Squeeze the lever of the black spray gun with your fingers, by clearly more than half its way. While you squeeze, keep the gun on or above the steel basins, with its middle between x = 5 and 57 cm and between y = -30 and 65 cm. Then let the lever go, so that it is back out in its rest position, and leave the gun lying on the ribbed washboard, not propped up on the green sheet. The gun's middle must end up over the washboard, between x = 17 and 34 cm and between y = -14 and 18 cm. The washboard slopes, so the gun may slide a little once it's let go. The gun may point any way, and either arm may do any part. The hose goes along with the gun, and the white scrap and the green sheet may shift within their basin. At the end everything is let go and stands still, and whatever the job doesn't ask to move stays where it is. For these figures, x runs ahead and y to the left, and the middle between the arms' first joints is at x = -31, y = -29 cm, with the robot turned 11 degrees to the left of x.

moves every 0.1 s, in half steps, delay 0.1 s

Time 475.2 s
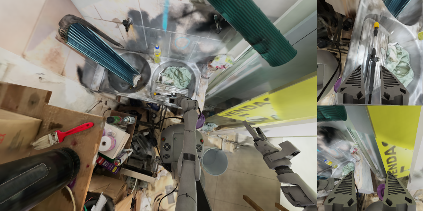C582 R645672246504562578587536467119e608633111 L538741304489593535506466594066e528644193

L499466488510500499500
L505450466516500496500
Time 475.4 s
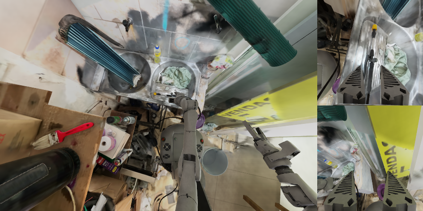C582 R645672246504562578587536467119e608633111 L536738305489592538506463593066e529644190

L504436454521500494500
L501432446521502494500
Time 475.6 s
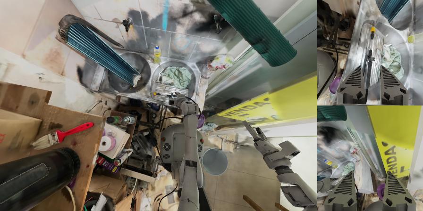C582 R645672246504562578587536467119e608633111 L537729302491588546505454589066e532647178

L501432446521502494500
L502444456519500494500e474514411
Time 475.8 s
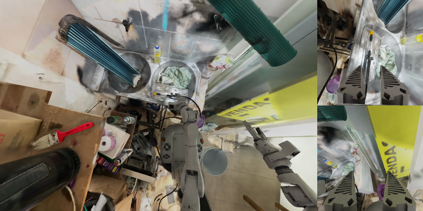C582 R645672246504562578587536467119e608633111 L536723298492585551505449586066e533649170

L504456462515500495500e460510432
L488482475506500501500
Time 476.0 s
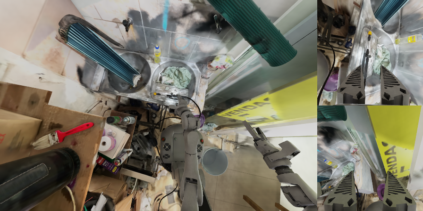C582 R645672246504562578587536467119e608633111 L538716295494582557504443582066e531650162

L495500485
L505502494
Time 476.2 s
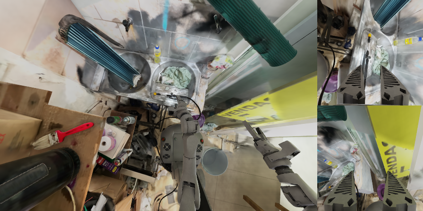C582 R645672246504562578587536467119e608633111 L536715293494581559504441581066e528651159

L506502497
L506502497
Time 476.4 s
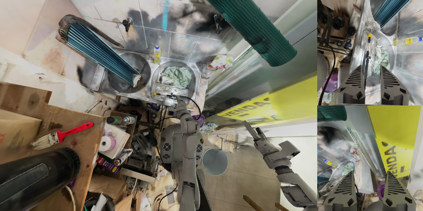C582 R645672246504562578587536467119e608633111 L536715293493581559504442581066e528651159

L506502497
L504500498
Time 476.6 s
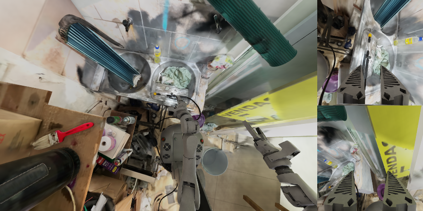C582 R645672246504562578587536467119e608633111 L536715293494581559504442581066e528651159

hold
hold
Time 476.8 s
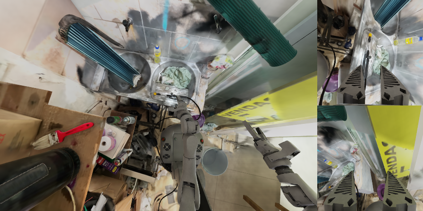C582 R645672246504562578587536467119e608633111 L537715293494581558504442581066e528651159

hold
hold
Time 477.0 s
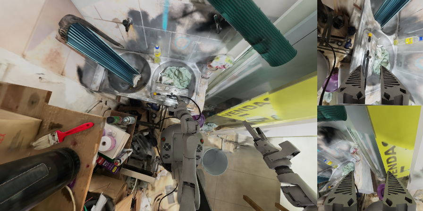C582 R645672246504562578587536467119e608633111 L537715293494581558504442581066e528651159

hold
hold
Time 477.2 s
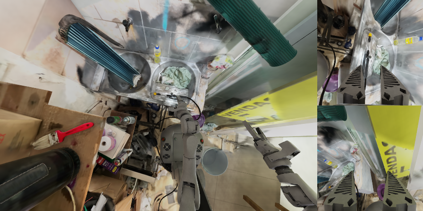C582 R645672246504562578587536467119e608633111 L537715293494581558504442581066e528651159

hold
hold
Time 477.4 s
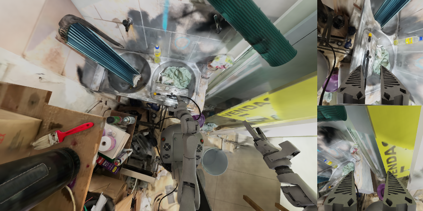C582 R645672246504562578587536467119e608633111 L537715293494581558504442581066e528651159

hold
hold
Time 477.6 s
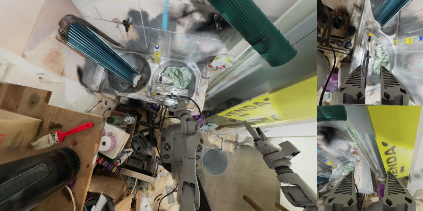C582 R645672246504562578587536467119e608633111 L537715293494581558504442581066e528651159

hold
hold
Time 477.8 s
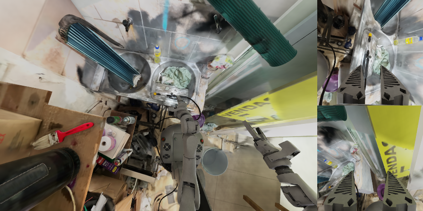C582 R645672246504562578587536467119e608633111 L537715293494581558504442581066e528651159

done
